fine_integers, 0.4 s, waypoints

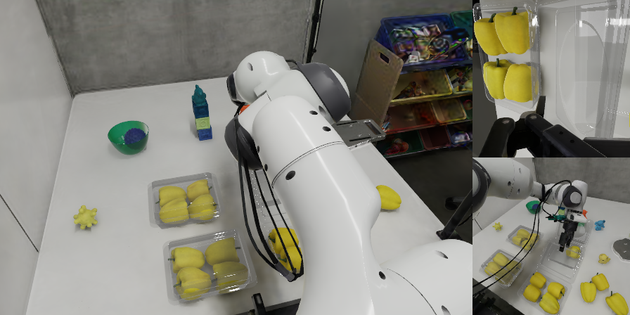R 598 -135 126, -54 0 -84, 84 -5 -54, 87. Camera -112 214 860, 73 -19 -66, -26 -97 0
59782,-13476,12606,-19452,-18557,5705,8706

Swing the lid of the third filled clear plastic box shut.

58526,-13264,9439,-19486,-18676,5234,8736
